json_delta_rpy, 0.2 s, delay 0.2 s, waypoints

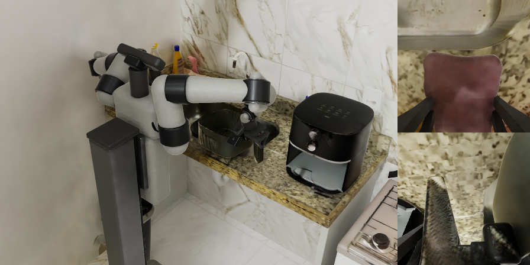R 395 -180 265, 31 -4 -95, 11 99 0, 86. L 488 423 210, 1 -14 -99, -100 0 -2, 55. Camera -898 -983 1337, 63 53 -56, 64 -77 0

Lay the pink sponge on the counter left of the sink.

{"right": {"position": {"x": 31.0, "y": 32.2, "z": -0.1}, "rotation": {"roll": 0.4, "pitch": -0.4, "yaw": -2.3}, "grip": 0.50}, "left": {"position": {"x": -4.8, "y": 13.0, "z": -34.6}, "rotation": {"roll": -0.3, "pitch": 0.5, "yaw": -0.1}, "grip": 0.88}}
